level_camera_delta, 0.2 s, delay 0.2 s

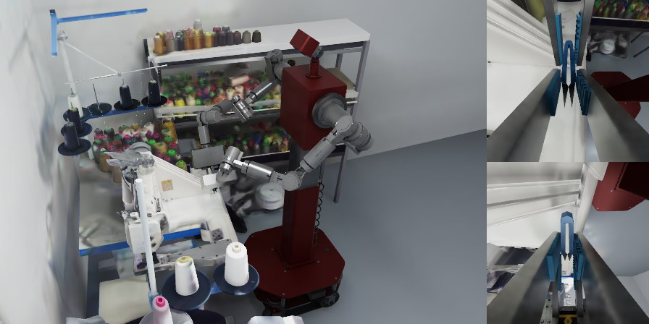R -145 1197 1585, 14 91 -39, 95 -1 32, 15. L -132 1196 1548, -21 77 61, 94 0 33, 19. Camera 1433, 0 56 83, 100 0 0

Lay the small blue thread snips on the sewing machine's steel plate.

R500499500500500501514 L500500500500500500481
